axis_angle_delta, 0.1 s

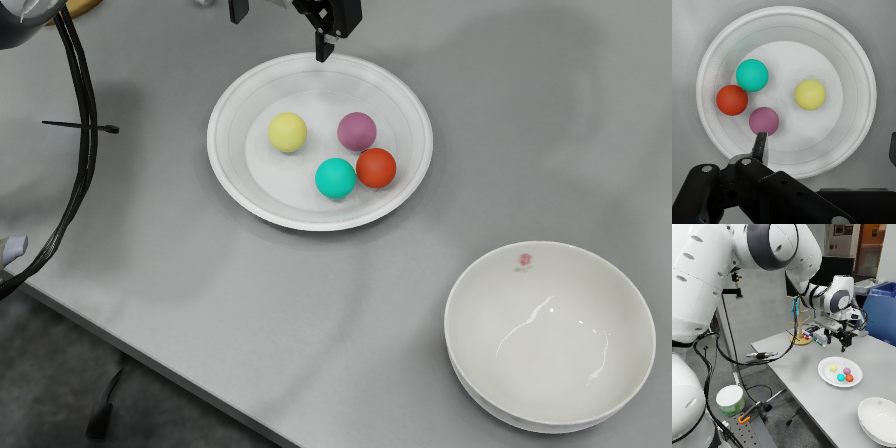R 660 134 159, 0 0 -100, 0 100 0, 89. Camera 63 -280 893, 49 30 -82, 51 -86 0

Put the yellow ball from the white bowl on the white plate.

done
